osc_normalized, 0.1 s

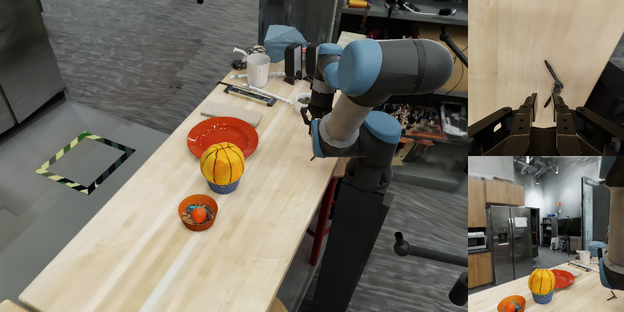R 209 -77 75, -3 25 -97, -98 -21 -2, 20. Camera -32 1098 1051, 31 -66 -68, -90 -43 0

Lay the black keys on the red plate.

[-0.041, -0.001, 0.005, 0.048, 0.018, -0.157, 0.33]
